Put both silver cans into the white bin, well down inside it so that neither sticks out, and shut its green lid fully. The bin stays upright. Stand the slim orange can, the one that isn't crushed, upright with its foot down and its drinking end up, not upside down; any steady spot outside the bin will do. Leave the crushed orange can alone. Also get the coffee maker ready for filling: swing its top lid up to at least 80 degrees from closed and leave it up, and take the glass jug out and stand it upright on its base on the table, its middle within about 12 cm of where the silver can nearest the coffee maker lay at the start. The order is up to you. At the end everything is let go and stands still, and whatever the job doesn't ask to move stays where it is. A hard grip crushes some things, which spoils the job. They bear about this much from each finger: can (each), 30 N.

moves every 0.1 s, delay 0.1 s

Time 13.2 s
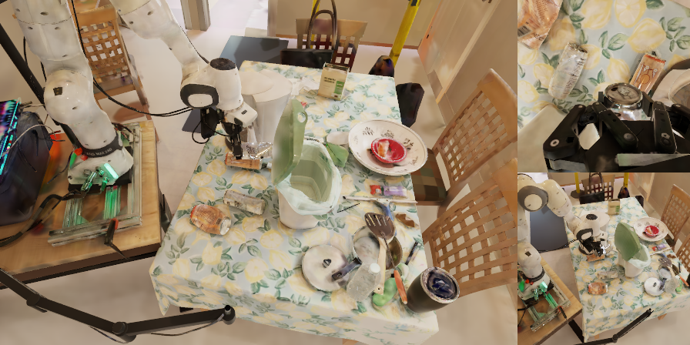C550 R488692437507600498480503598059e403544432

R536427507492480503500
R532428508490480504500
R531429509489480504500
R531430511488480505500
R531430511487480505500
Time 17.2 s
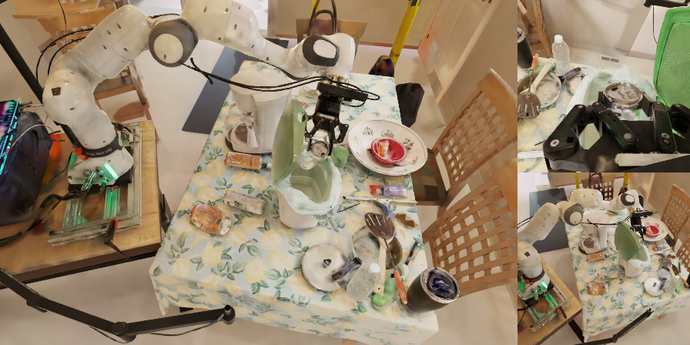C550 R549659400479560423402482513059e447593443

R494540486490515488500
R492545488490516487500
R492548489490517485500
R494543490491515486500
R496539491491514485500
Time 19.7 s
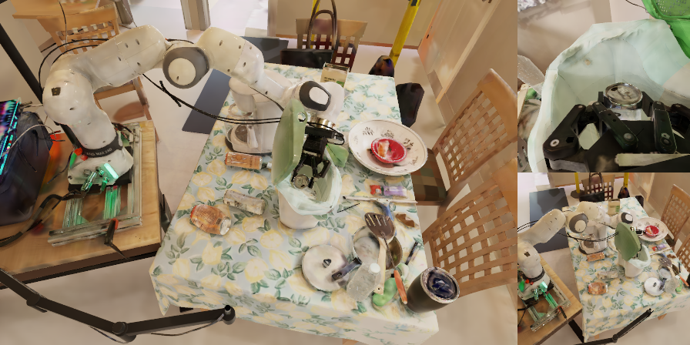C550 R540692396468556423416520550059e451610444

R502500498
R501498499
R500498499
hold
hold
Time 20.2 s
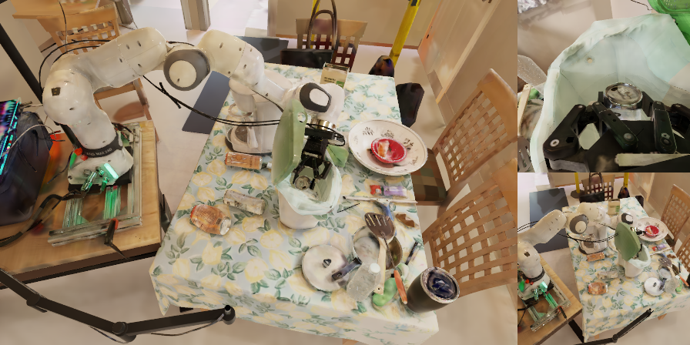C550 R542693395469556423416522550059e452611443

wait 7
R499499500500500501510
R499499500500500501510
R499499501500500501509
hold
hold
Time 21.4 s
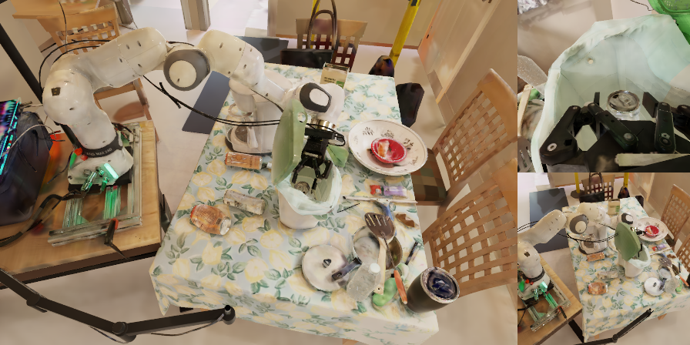C550 R542693395469556423416522550070e452611443

hold
hold
hold
hold
hold
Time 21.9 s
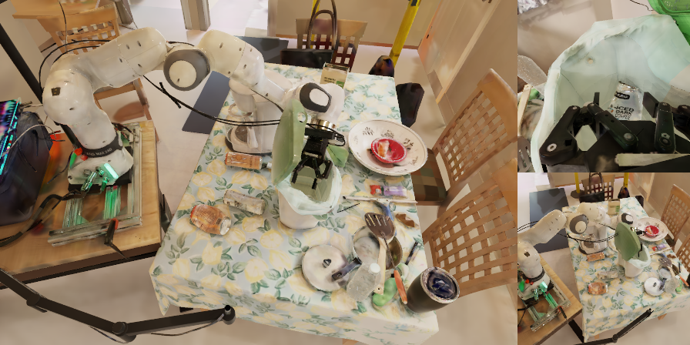C550 R541693395469556423416521550070e452611443

hold
hold
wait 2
R507489501503497500500
R513479501505494501500
R522466504509491501500
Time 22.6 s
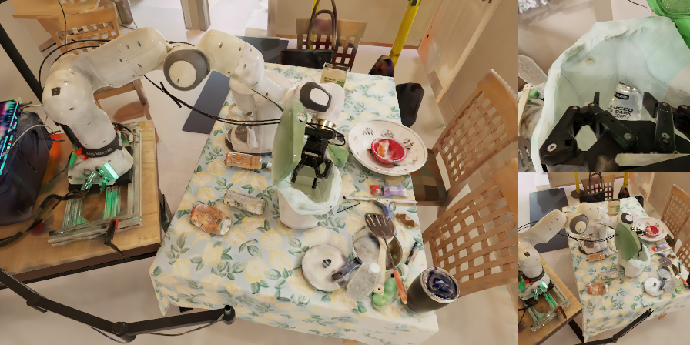C550 R542691395469556423415520548070e451610443

R529457507513489500500
R536451515517487498500
R540449522520486496500
R532459531519489493500
R522470539518493491500
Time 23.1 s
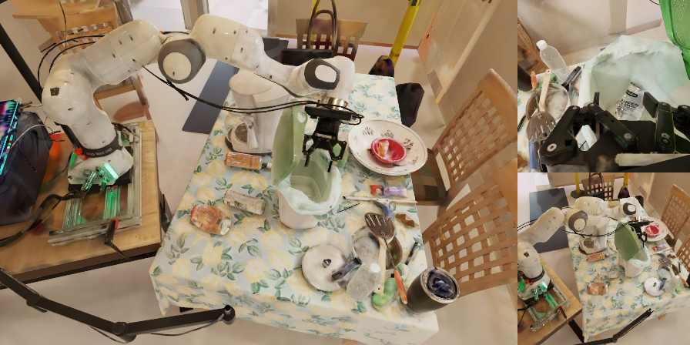C550 R554672401481568429408514538070e450602441

R514480544516496490500
R506492534512498493500
R496495534510501494500
R489496537509503493500
R485494544509505491500
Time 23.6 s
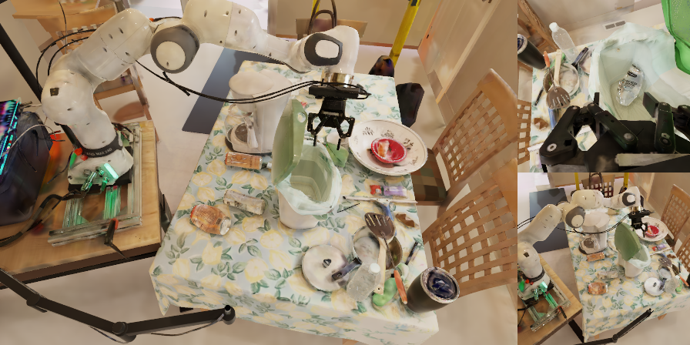C550 R558664412489578438408516536070e448593442

R485495537508505493500
R480493538508506493500
R476493538508507492500
R473493540508509492500
R475496532507507493500
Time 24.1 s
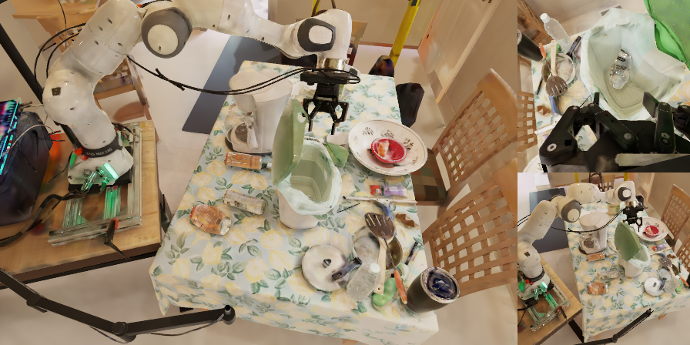C550 R554659427492583445412520543070e443583445

R472495533507508493506
R470495533507509493506
R466494537508510493505
R472496529507509494500
R469496529507509494500
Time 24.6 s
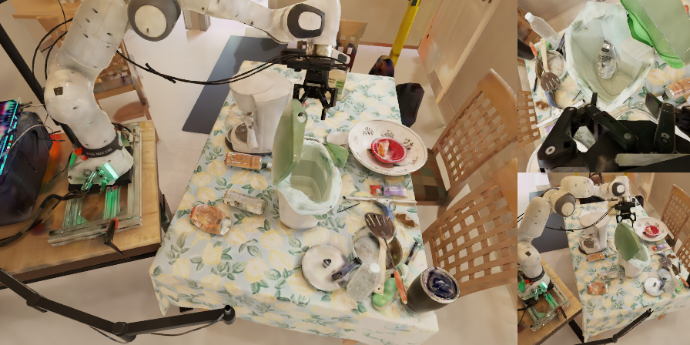C550 R546655439493587450417522551076e436573447

R466496530507511493500
R462495533508512492500
R467497527507510494500
R463496525507511494500
R459497523508513493500
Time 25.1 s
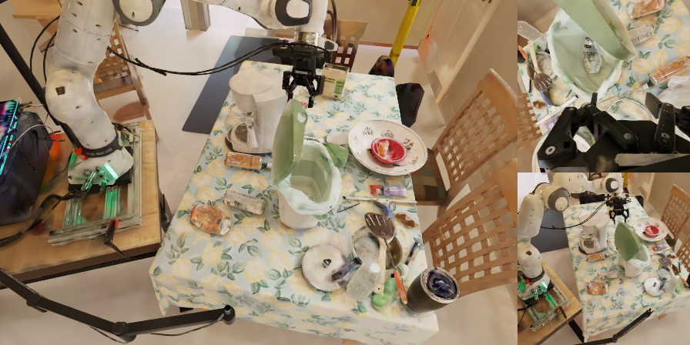C550 R538651449494589455423524559076e429565447

R454497524509515492500
R461498518508512494500
R455500512508513493500
R451503506509515493500
R448505503510517492500
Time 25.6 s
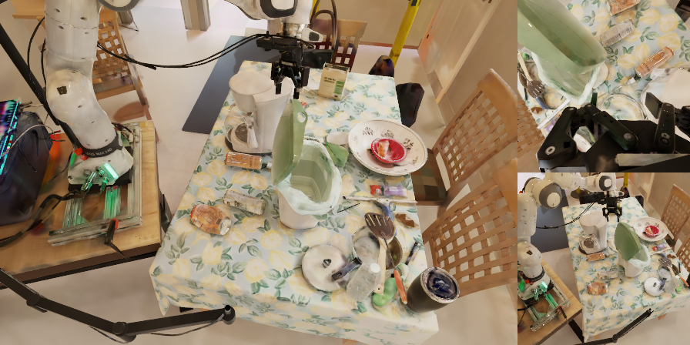C550 R526648456494592462434525571076e419555445

R446511495511518492500
R445516487511519492500
R447519483511519493500
R452525476511519493500
R457530473511519493500
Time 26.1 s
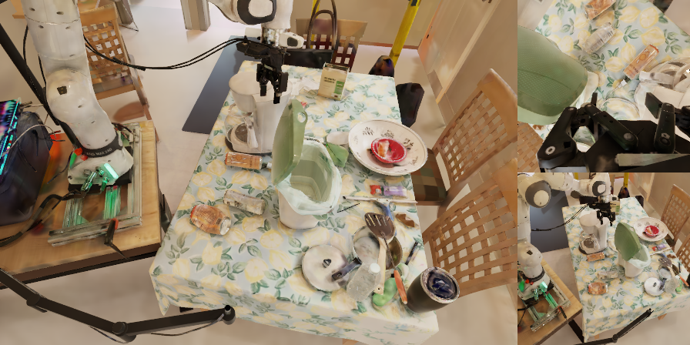C550 R511651452495596472450522583076e407547439

R459534471511519492500
R468527479509515494500
R470529480509515494500
R473531481509516494500
R473536477510518494500
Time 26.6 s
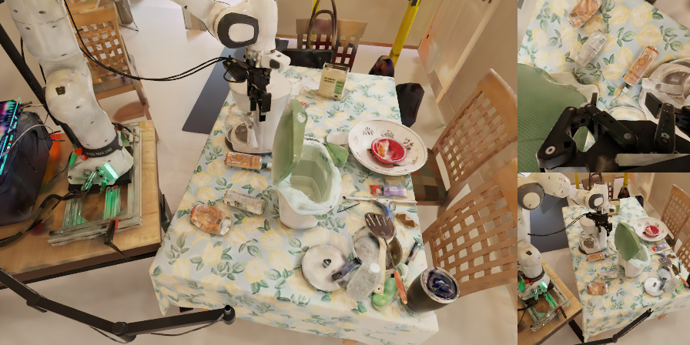C550 R503660443497598479463518591076e400543433

R477529481508515495500
R478531480508516495500
R479532481508517495500
R478537478508518494500
R481530482507515495500
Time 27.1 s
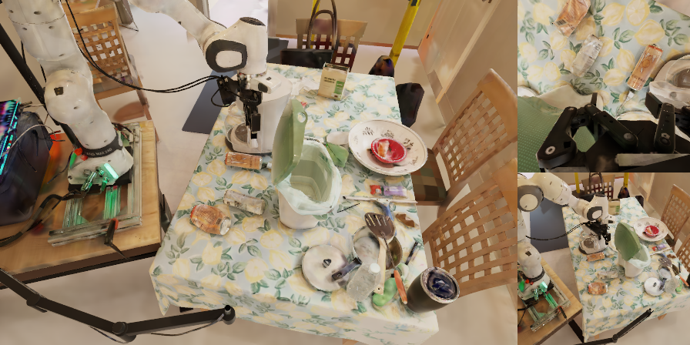C550 R497673435498599487479513597076e400543431

R482532481506515496500
R483535480506516496500
R483541477506518495500
R485535481505515496500
R484537479504516496500
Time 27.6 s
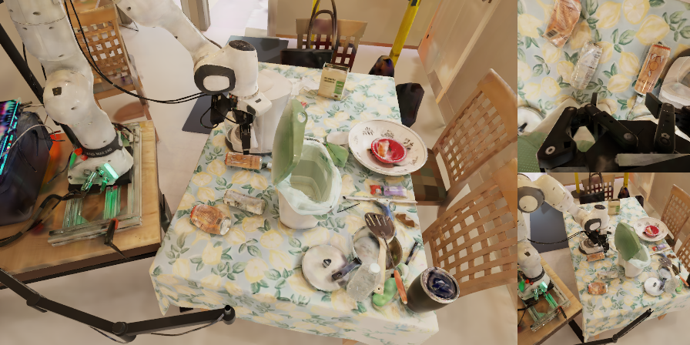C550 R493684428501600492492508599076e402544429

R484538478504517496500
R483542475504518496500
R485535479503515496500
R484536477503515496500
R483537476503516496500
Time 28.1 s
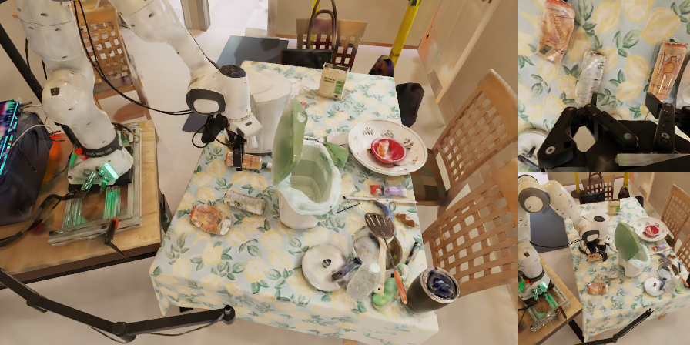C550 R489696421503600496507504600076e408547429

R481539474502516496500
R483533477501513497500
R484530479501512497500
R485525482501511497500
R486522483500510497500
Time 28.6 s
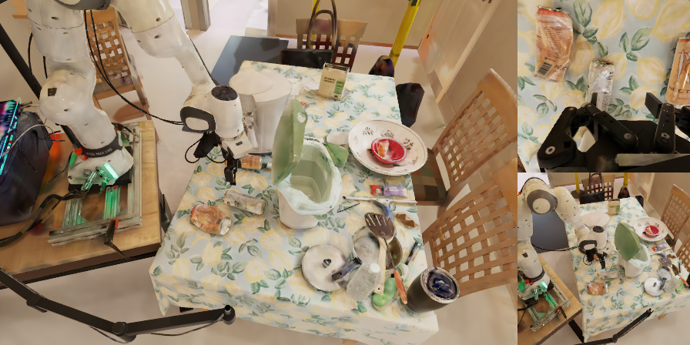C550 R485706416504600498520502598076e415550429

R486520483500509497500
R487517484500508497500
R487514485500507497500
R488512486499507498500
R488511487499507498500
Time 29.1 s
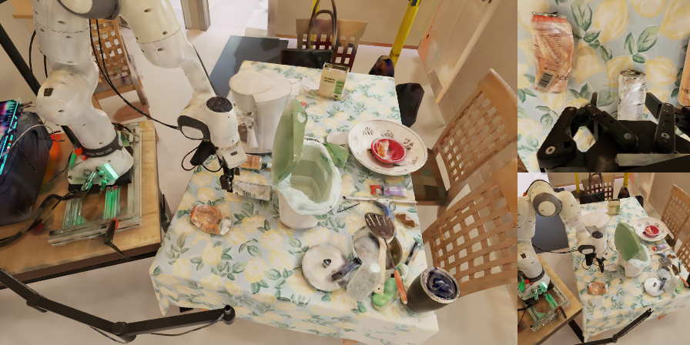C550 R483712413506600498527500596076e419553427

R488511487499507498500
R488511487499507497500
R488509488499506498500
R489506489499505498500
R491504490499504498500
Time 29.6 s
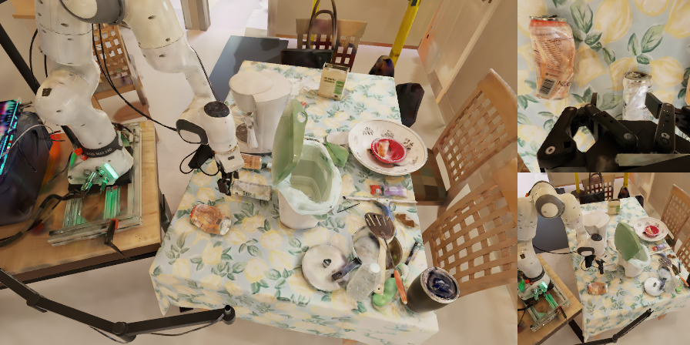C550 R482715411506600498530500595076e421554426

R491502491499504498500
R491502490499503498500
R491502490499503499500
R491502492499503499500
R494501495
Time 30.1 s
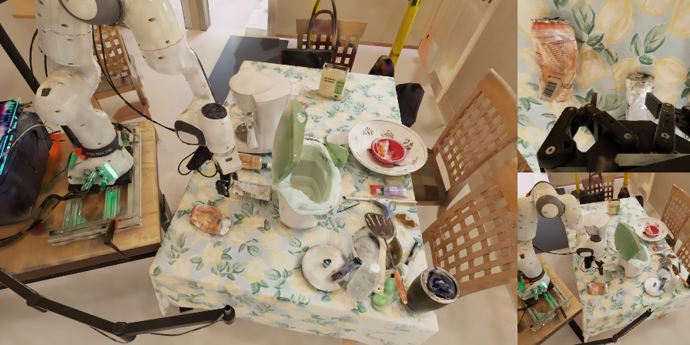C550 R480715410507600498532500595076e421555425

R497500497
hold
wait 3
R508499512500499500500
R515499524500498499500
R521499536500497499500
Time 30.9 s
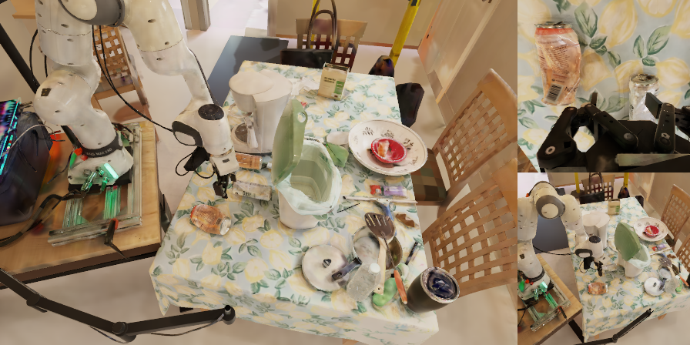C550 R480715410508600497532500595076e422555426

R525500543499497499500
R519512532499498499500
R512524518499498499500
R507524505
R505527499499499499500
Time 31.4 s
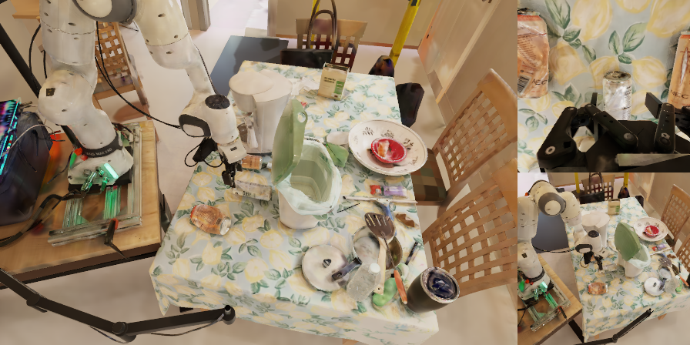C550 R485717421511599497527500596076e424557431

R506526499
R506523501500498499500
R507521502500497499500
R507519502500497499500
R507517502500497499500
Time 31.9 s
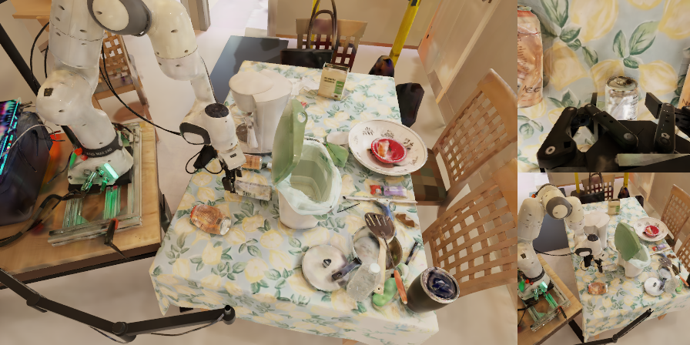C550 R485724420512599496525501597076e430562430

R506516502500497499500
R506512503
R506512503
R506512503
R506511503
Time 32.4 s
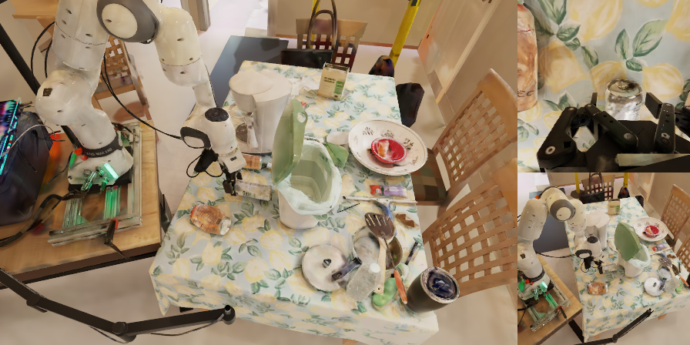C550 R485728420513599496523501597076e433565429

R505509502
R505507502
R505506503
R506504503
R506504503
